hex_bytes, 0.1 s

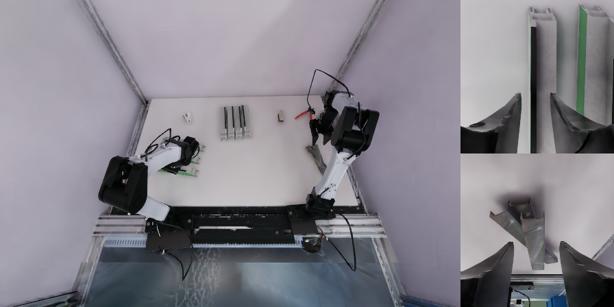R 427 786 507, 0 100 -8, 100 0 3, 48. L -313 773 368, -75 64 19, 15 -11 98, 27. Camera 852, -3 87 49, 100 3 0

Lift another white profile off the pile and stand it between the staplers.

80080784480080080078C7CF83A8168007FD818B2D
